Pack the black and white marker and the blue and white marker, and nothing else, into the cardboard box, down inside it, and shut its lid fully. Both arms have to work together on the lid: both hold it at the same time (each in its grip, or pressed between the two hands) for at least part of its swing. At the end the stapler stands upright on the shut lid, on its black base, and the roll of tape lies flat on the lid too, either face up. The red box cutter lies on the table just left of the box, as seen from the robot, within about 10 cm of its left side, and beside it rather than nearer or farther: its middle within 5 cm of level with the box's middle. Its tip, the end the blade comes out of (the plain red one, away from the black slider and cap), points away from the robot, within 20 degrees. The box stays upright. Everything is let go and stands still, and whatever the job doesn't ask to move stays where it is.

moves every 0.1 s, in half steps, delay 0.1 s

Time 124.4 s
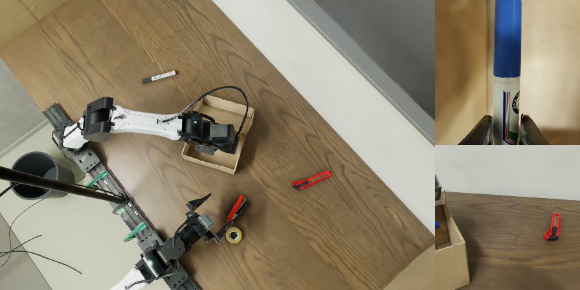C577 R497764262571516568570499428097 L497787317528595510469519407015

L500542498500504496500
L502538500
L502536500
L500536500
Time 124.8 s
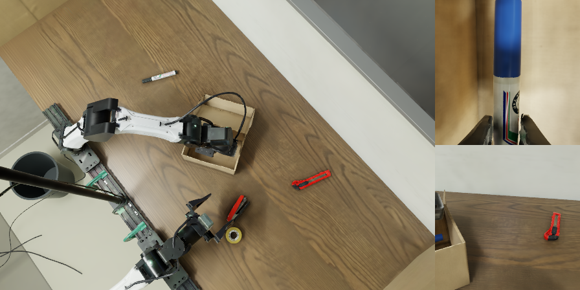C577 R497764262571516568570499428097 L498795317532594510468521408015

L498536502
L498528500
L498522500
L500520500
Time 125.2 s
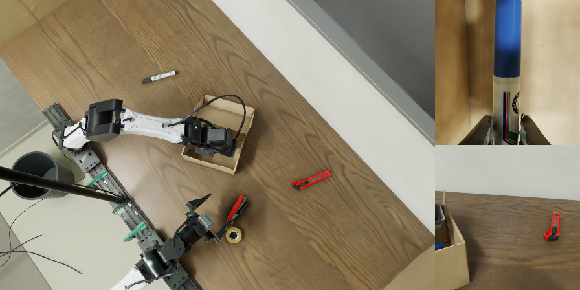C577 R497764262571516568570499428097 L497800317531595510468521408015

L502520500
L500524500
L500524498
L500518498
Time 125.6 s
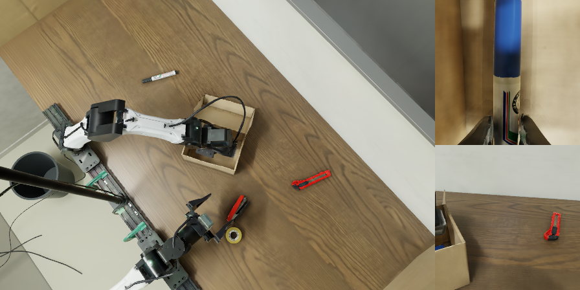C577 R497764262571516568570499428097 L497803318531594510468521408015

L500510498
L500506498
L500504498
L500504498
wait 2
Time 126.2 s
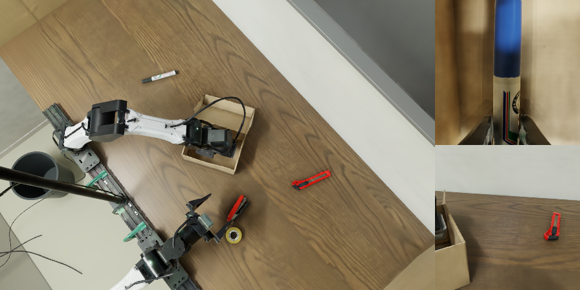C577 R497764262571516568570499428097 L497804318531595510468520408015

hold
hold
L500502498500500500514
L500500500500500500511
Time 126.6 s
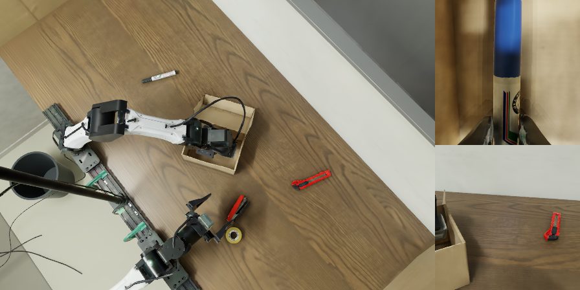C577 R497764262571516568570499428097 L497804317531595510468520408019

L500500500500500500506
hold
L500480498
L498464496
L499424492
